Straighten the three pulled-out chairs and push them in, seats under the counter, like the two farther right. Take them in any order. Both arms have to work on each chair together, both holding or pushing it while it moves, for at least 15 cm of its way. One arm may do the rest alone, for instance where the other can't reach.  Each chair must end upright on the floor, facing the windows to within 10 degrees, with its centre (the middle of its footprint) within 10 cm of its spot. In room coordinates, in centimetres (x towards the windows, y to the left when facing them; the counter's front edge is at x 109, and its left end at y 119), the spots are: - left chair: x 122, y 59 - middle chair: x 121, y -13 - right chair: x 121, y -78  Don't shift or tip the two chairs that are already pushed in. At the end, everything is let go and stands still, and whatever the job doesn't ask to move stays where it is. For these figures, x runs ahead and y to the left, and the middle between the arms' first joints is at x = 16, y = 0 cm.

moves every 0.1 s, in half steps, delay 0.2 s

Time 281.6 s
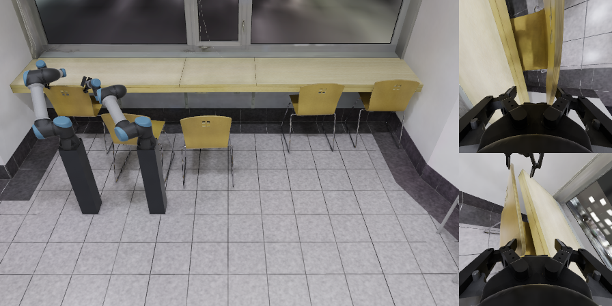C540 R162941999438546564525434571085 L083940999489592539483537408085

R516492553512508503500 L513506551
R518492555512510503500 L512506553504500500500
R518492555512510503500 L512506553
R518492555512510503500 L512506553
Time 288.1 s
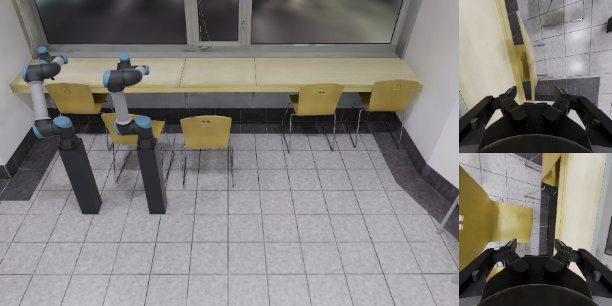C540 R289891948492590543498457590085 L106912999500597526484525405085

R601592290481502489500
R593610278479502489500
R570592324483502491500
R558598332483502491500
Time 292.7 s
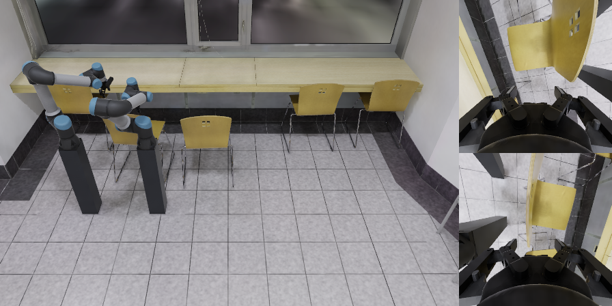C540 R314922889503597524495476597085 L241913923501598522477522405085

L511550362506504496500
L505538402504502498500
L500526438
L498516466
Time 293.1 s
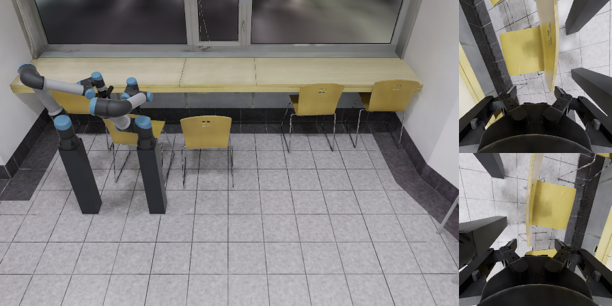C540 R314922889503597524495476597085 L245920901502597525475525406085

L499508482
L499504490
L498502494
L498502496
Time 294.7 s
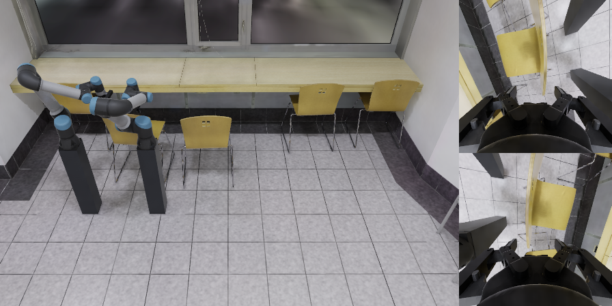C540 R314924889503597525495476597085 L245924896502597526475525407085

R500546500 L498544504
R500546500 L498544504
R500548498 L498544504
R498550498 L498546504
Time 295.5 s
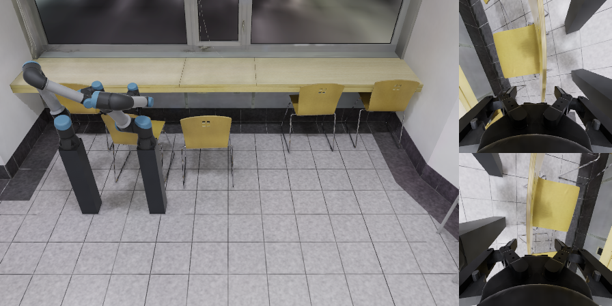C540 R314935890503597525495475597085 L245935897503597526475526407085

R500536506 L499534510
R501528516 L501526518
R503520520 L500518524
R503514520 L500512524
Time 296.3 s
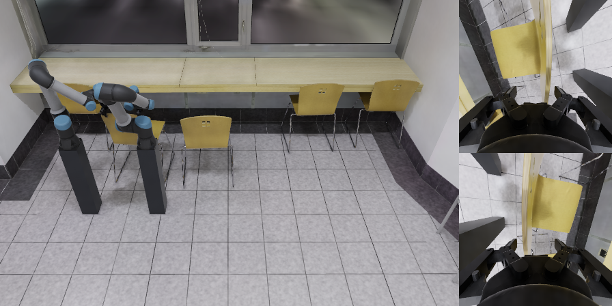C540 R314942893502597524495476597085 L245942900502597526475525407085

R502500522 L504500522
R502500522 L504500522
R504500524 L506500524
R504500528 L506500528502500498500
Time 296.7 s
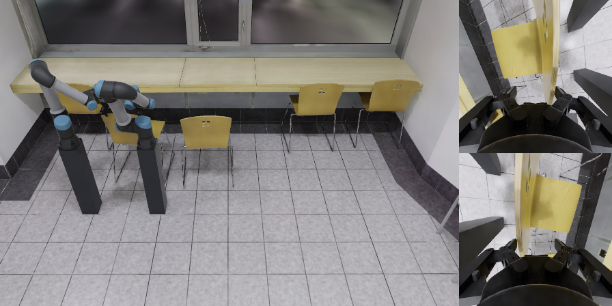C540 R314942895502597524495476597085 L245942903502597526475525407085

R506500534 L508498535
R507500541 L507498543
R507500547 L509498547
R507498549 L509498551
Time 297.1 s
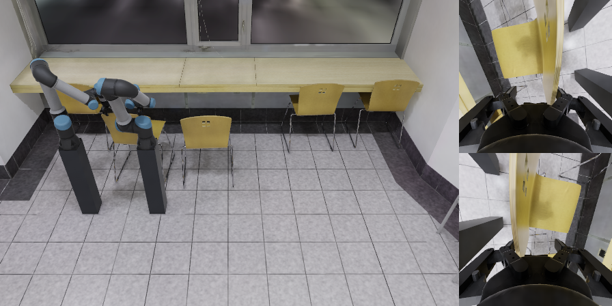C540 R315942898502597524495476597085 L245942905502597526475525407085

R507498551502498500500 L509498551
R506498553 L509496551502498500500
R506498553 L509496551
R508498555 L508496553
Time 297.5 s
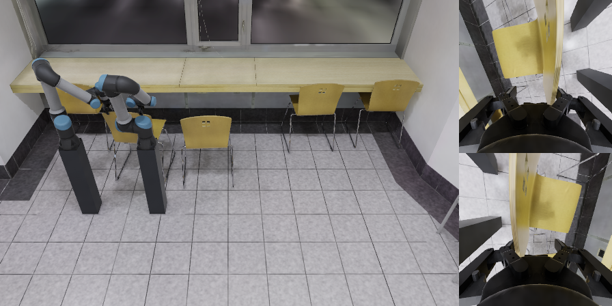C540 R315942903502597524495476597085 L246942911503596526475526407085

R505498542 L507498543
R505498542504500498500 L507498543
R505498542 L507498543502498498500
R507498547 L507498545
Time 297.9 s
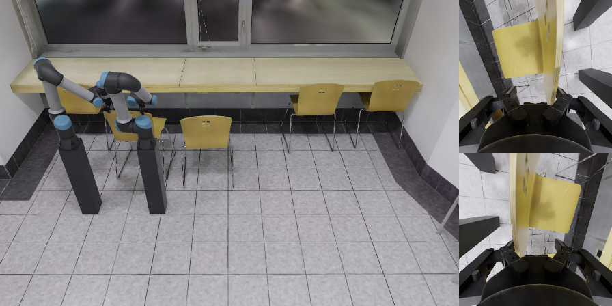C540 R316942909502597524495476597085 L247942916502596527475526407085

R507498551 L509498549
R506498553 L509498551
R506498553502498500500 L508498553
R506498555 L508498553502498498500
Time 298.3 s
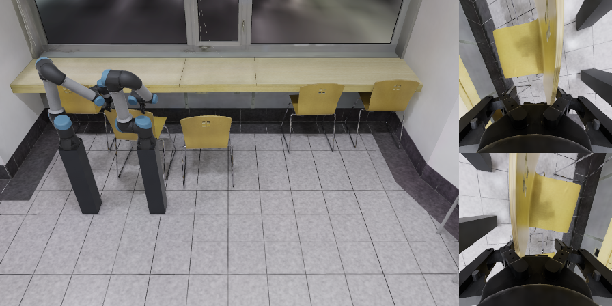C540 R317942914503597525495475597085 L247942920502596527476527407085

R506498555 L508498553
R505498542 L507498543
R505498542 L507498543
R505498542 L507498543504498500500
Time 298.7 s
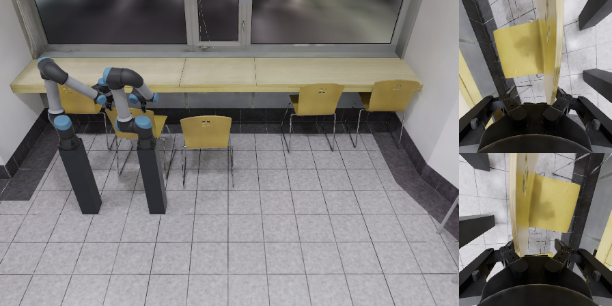C540 R317942920503597525494475597085 L248942926502596527476527407085

R505498546502498500500 L507498545
R505498550 L507498549
R506498553 L507498551
R506498553 L506498553
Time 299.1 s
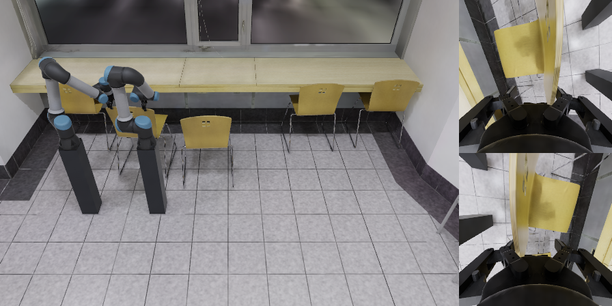C540 R318942924502597526494475597085 L249942930502596528477528407085

R506498553504498500500 L506498553
R506498553 L506498553
R505498542 L505500542
R505498542 L505500542502498500500
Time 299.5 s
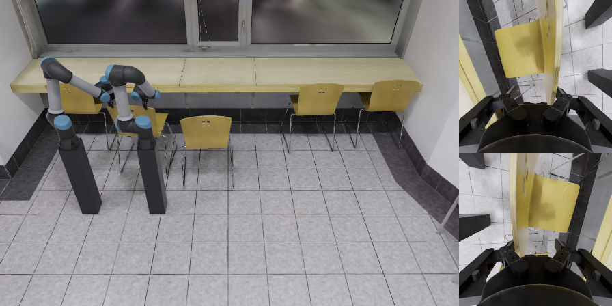C540 R319942930502596526493474596085 L249941936502596529477529407085

R505498544 L505500542
R505498546 L505500546
R505498550 L505500548
R504500552502498500500 L505500550
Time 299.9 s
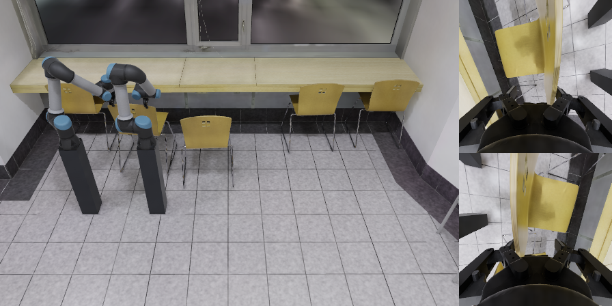C540 R319942936502596527493473596085 L250941941502596530477529407085

R504500552 L505500550502498498500
R504500552 L507500551
R504500552 L506500553
R505500542 L505500542
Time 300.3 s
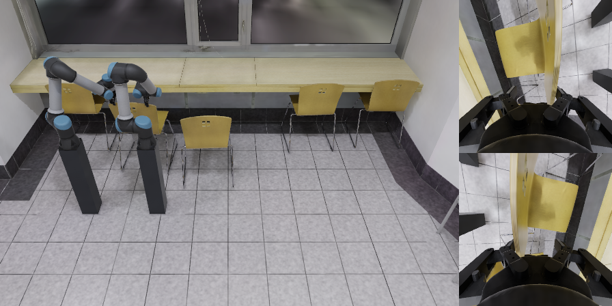C540 R320942942502596528492473596085 L251941947502595530478530407085

R505500540 L505498542
R505500542502498498500 L505498542
R505500544 L505500546502498500500
R505500548 L505500548
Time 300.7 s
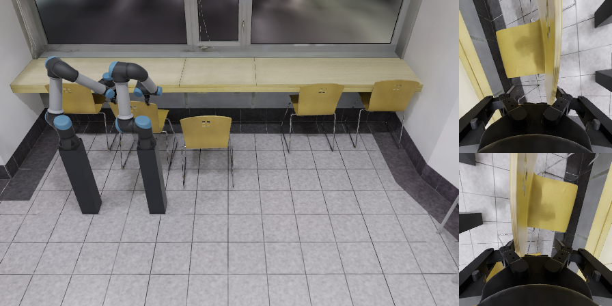C540 R321942946502596528492472596085 L251941951502595530478530407085

R505500550 L505500550
R504500552 L505500550
R504500552 L504500552
R504500552502498500500 L504500552
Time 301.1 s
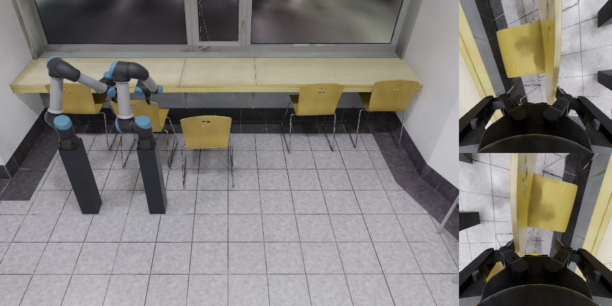C540 R321942952502596529491472596085 L252941956502595531479531407085

R503500540 L503500542502498500500
R503500540 L503500542
R505500540 L503500542
R505500544 L503500546
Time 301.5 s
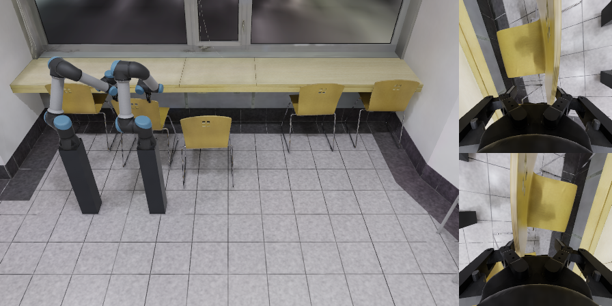C540 R322941958502596529491471595085 L253941962502595531479531407085

R505500548 L503500548
R505500550 L503500550502498500500
R505500550502498500500 L505500550
R504500552 L504502552
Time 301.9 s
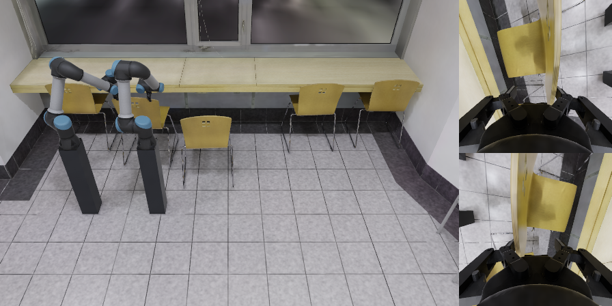C540 R322941962502596529491471595085 L253941966502595532480532407085

R504502552 L504502552
R503502540 L503502542
R503502540 L501502542
R503502540 L501500542502500500500
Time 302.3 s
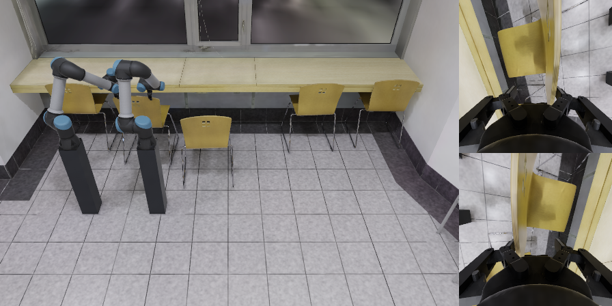C540 R323941968502595530490470595085 L254941972502595532480532407085

R503500544 L501500544
R505500548502498500500 L503500548
R505500550 L503502550502498500500
R505502550 L502502552
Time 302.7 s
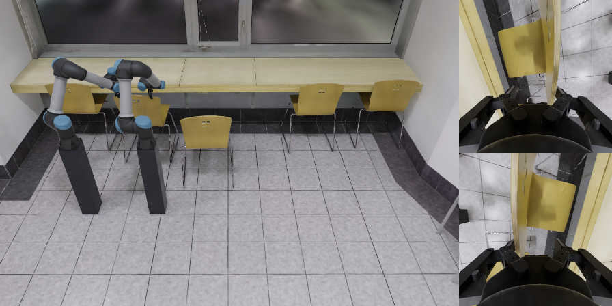C540 R323941973502595530490470595085 L254941976502594533480533408085

R504502552 L502502552
R504502552 L502502552
R503502540 L501500542
R503502540 L501502540502498500500
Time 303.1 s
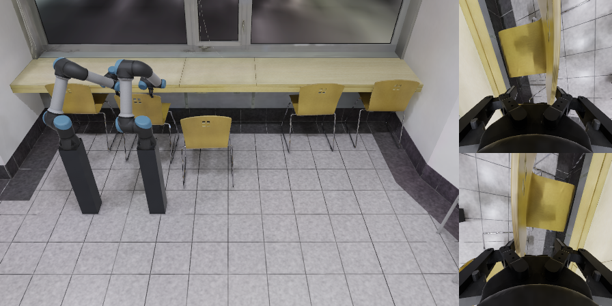C540 R324941979502595531490469595085 L255941982501594534480533408085

R503502540502498500500 L501502542
R503502544 L503502544
R503502548 L503502548
R503500550 L503502550
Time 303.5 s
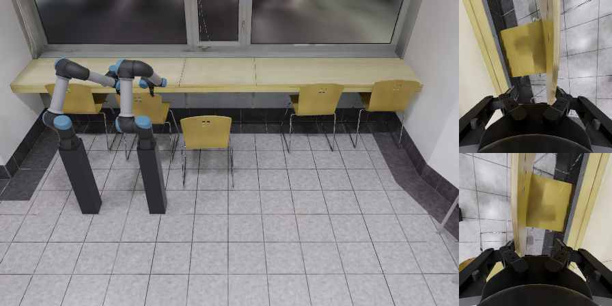C540 R324941984502595531489469594085 L255941986501594534481534408085

R503502550 L502500552502498500500
R503502550 L502500552
R505502550 L502500552
R503502540 L501502542
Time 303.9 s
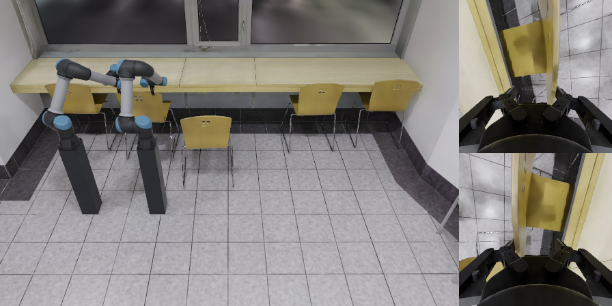C540 R325941990501595532489468594085 L256941992501594535481534408085

R503502540502498500500 L501502542
R503502542 L501502542502498500500
R503502544 L501502544
R503502548 L501502548
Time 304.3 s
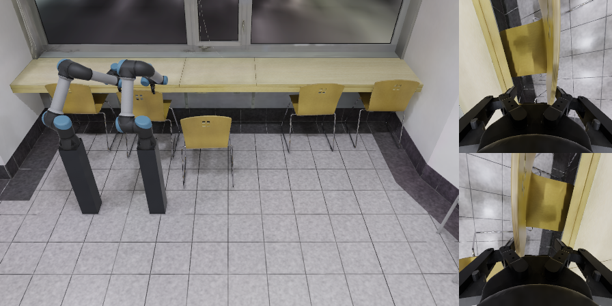C540 R326941995501595532489468594085 L256941997501594535482535408085

R503502550 L501502550
R503502550 L501502550
R503502550502498500500 L500502552502498500500
R503502550 L502502552
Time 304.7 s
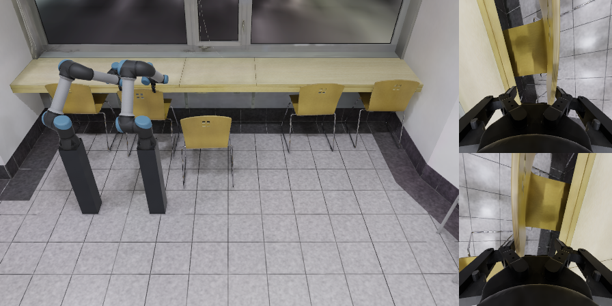C540 R326941999501594533488468594085 L257941999501593536482535408085

R503502540 L501502542
R503502540 L501502542
R503502542 L501502542
R503502544 L501502544
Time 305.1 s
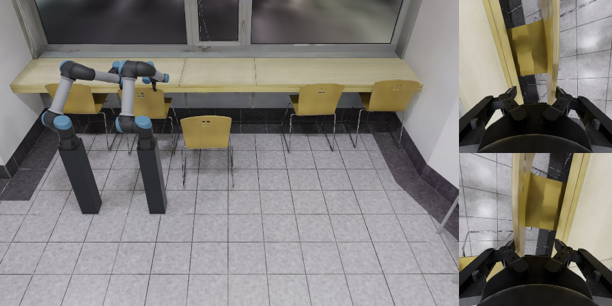C540 R326941999501594533488467594085 L257941999501593536483536408085

R503502548 L501502548502498500500
R503504548502498500500 L501502550
R503504550 L501502550
R503504550 L500504552
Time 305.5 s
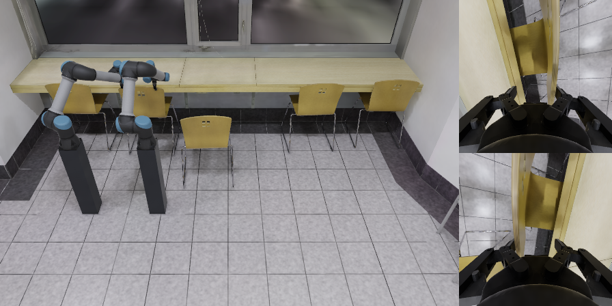C540 R327941999501594534488467593085 L258941999500593537483536408085

R503504550 L500504552
R501504540 L499504542
R501504540 L499504540502498500500
R501504540500498500500 L499502540
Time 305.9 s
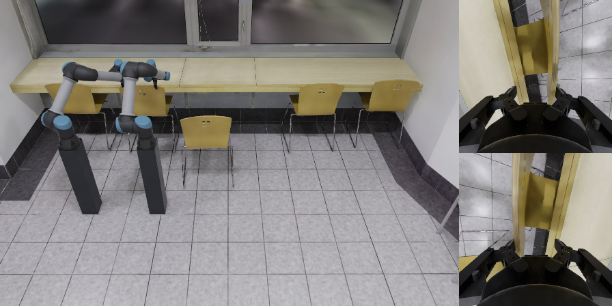C540 R327941999501594534487466593085 L258940999500593537483537408085

R503504544 L501502544
R503504546 L501502548
R503504548502498500500 L501502550
R503504550 L501504550
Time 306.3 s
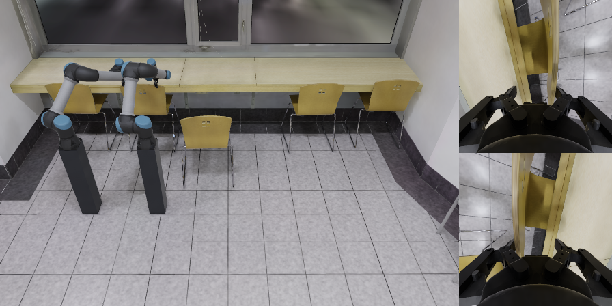C540 R328941999501594535487466593085 L259940999500593538484537409085

R505504550 L501504550502498500500
R505504550 L501504550
R503504540 L499504540
R501482512 L499482514
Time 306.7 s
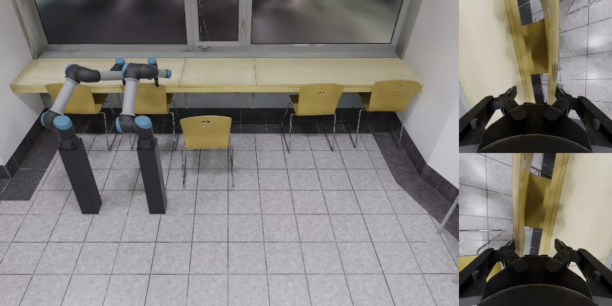C540 R328941999501594535486465593085 L259940999500592538484538409085

R501462484 L497462486
R519440457500508504500 L517440459495504492500
R540420437499520508500 L538420438489510483500
R559410424499530512500 L559410424484514475500
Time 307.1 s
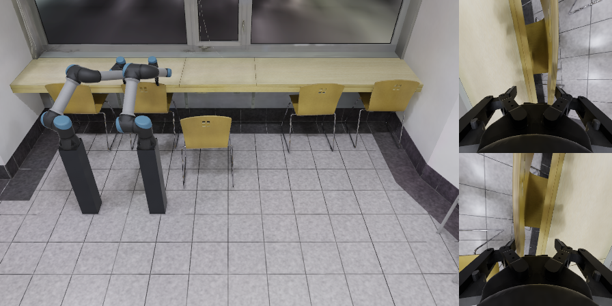C540 R329939999500594535486465593085 L260939999500592539485538409085

R572406417499538514500 L574404417480518469500
R578402411499542514500 L580402413476520466500
R580402409499544516500 L584400410476520466500
R582402409499544516500 L584400410474520466500
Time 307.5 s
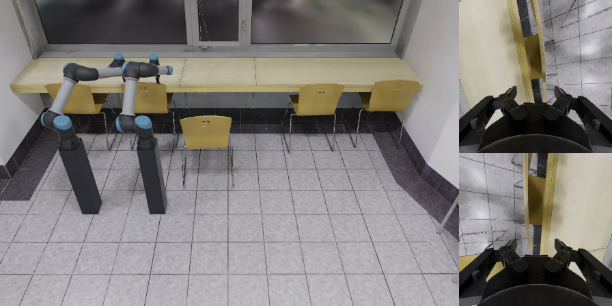C540 R335929999500594535497465594085 L266929999510594533483534408085

R582402409499544516500 L587398408474520466500
R563426430499534512500 L565422430482516473500
R543448451499524508500 L545444453487512481500
R526470470500514506500 L526464474493506487500
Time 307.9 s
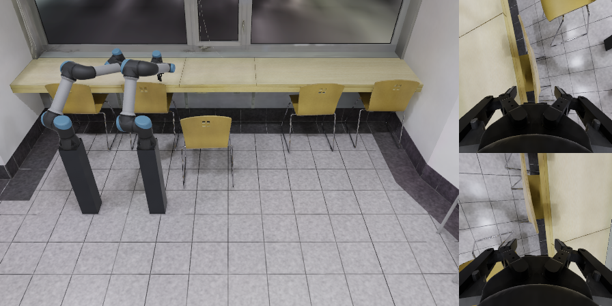C540 R345916999501594535519466592085 L277917999527594520479526406085

R513486483500506502500 L513478487496504494500
R507494490 L508486495
R504496494 L504488498
R502498496 L502492500
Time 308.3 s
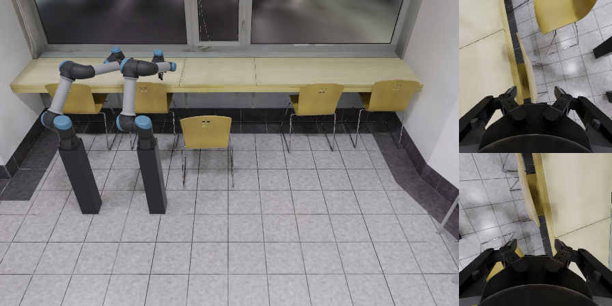C540 R348913999501594535524466591085 L280913999532593516478524405085

L502494500
hold
hold
hold
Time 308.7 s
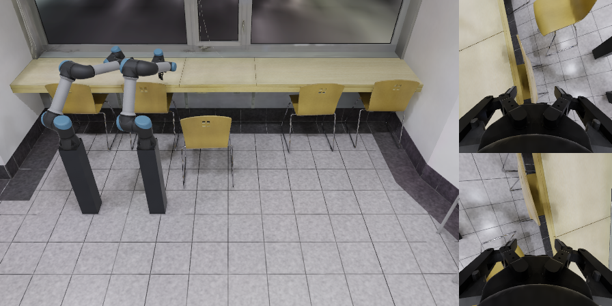C540 R349912999501594535525466591085 L280912999533593516478524405085

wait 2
R510502497498502502500
R543502485498508502500
R595504464496516504500
R655506438494526506500
R715508403491536509500
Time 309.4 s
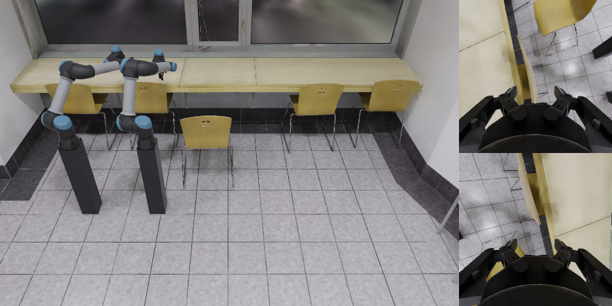C540 R350913999501594534526467591085 L280912999533593516478524406085

R682508414493530508500
R716508385493536512500
R745510348491544513500
R699508371493536512500
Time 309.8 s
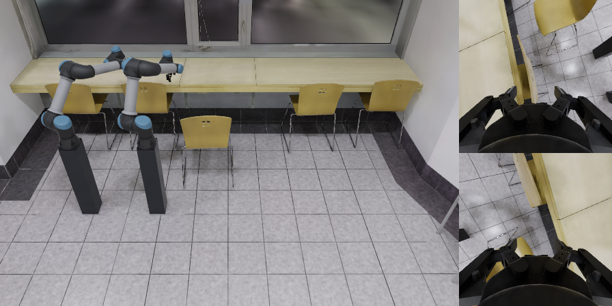C540 R372914997502595531537470588085 L280912999533593516478524406085

R728512329493546516500
R666508367495534512500
R695512321495544514500
R644508360497534512500
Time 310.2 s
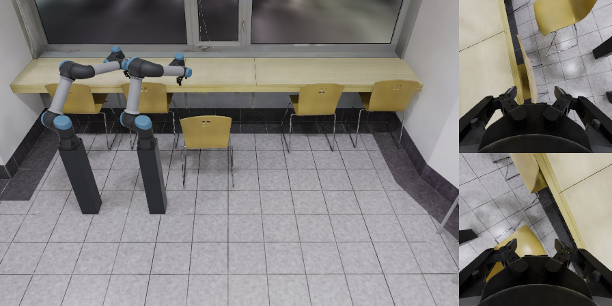C540 R398915980502596528553475581085 L280912999533593516478524406085

R673512309497544514500
R691514261497554518500
R654512296497546516500
R659514256499554518500
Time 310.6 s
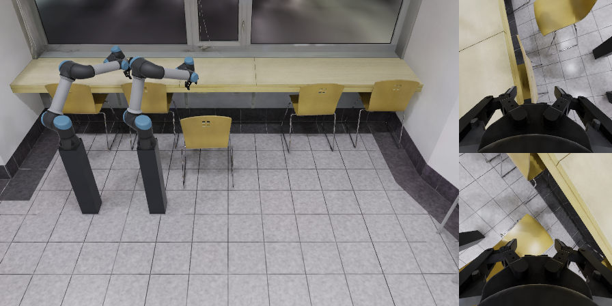C540 R419916961501597526567480572085 L280912999533593516478524406085

R611510317499540514500
R613514279501548516500
R607516249503554518500
R582514293503544516500
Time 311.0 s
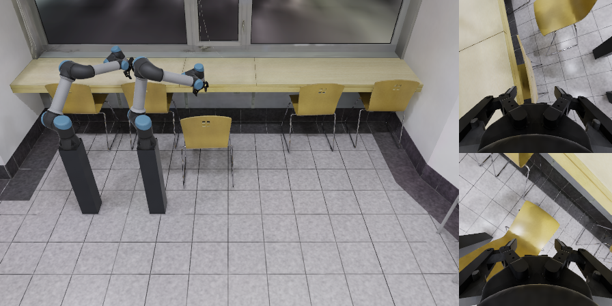C540 R440918931500597524583486555085 L280912999533593516478524406085

R574514269505550516500
R558516263505552516500
R547516255507554519500
R532516262507554517500
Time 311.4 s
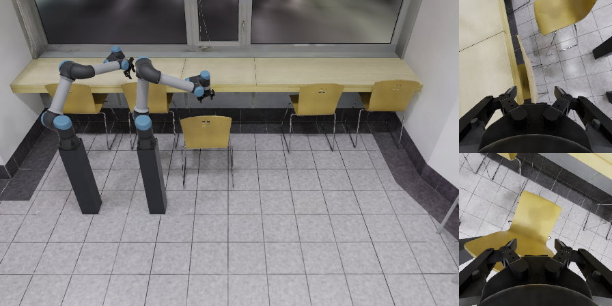C540 R450919907498597526592491538085 L280912999533593516478524406085

R519516287507550515500
R508514326507542513500
R503510374505530508500
R500506420504520506500
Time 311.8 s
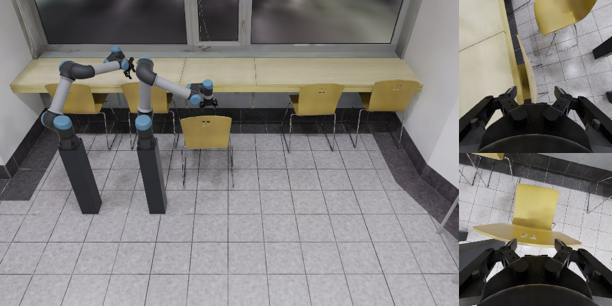C540 R455921876498596529599498515085 L280912999533593516478524406085

R499504456502512504500
R500502478502506502500
R499502490
R498500496
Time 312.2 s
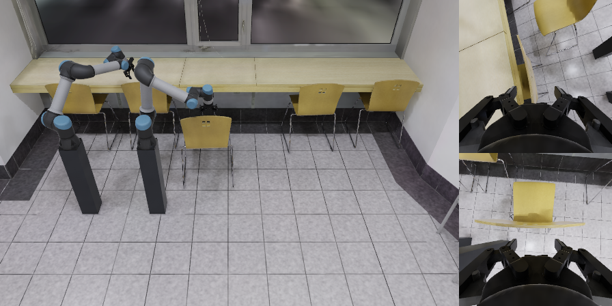C540 R455922867498595530600500507085 L280912999533593516478524406085

hold
hold
hold
L539504489500502496500
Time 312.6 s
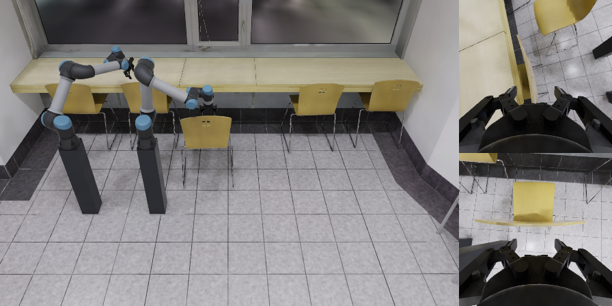C540 R455922866498595531600500506085 L280912999533593516478524406085

L644514454497506484500
L790526390490512465500
L772524396490512467500
L717516413492510473500
L797522346485516463500
L733516374488514471500
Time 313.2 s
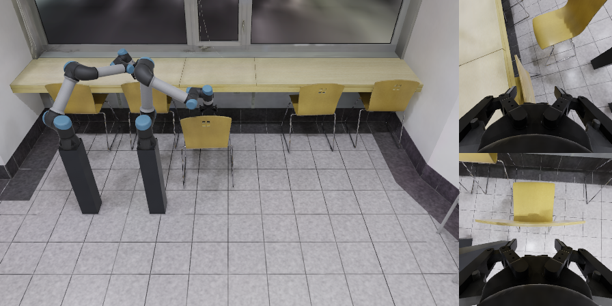C540 R454922866498595531600500506085 L304914998542590513477524406085

L686512394490512477500
L776518306480520467500
L720514339484516473500
L678510366485514479500
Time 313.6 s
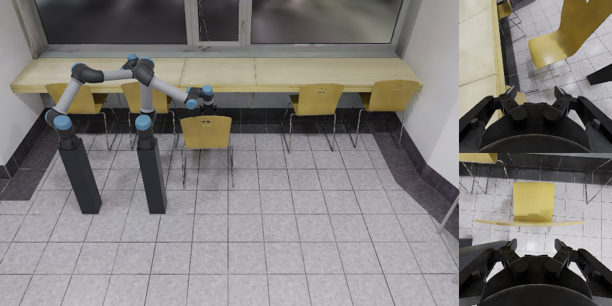C540 R454922866498595531600500506085 L335917981554584505474522406085

L744516276476522470500
L691512317480518477500
L653508350483514481500
L692512275476522476500
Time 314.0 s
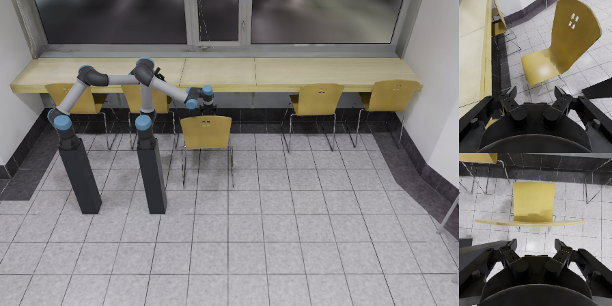C540 R454922866498595531600500506085 L359919963562578495470518406085

L647510322481518483500
L675512261473524478500
L629510314479518485500
L612508327481518487500
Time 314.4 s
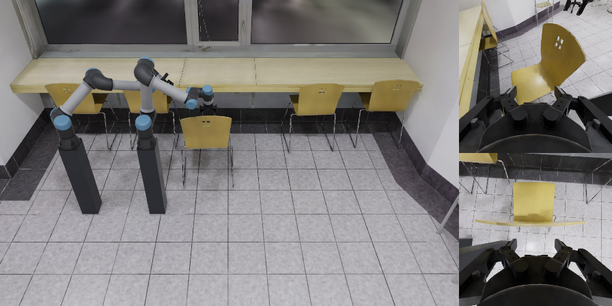C540 R454922866498595531600500506085 L380920940568571483464513408085

L574504383487512491500
L545502425492508493500
L527500460496504496500
L513498481
